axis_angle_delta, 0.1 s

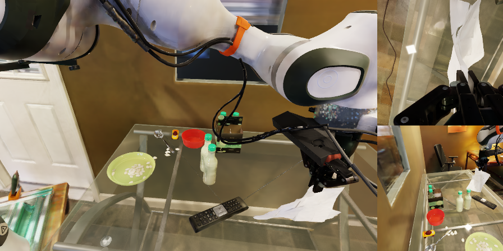R 733 -215 209, 7 -3 -100, 22 97 -1, 9. Camera 333 -388 546, 35 80 -50, 92 -39 1

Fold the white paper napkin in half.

position: -0.3 0.2 0.3; rotation: 0.17 0.17 0.97 1.4; gripper: 0.0
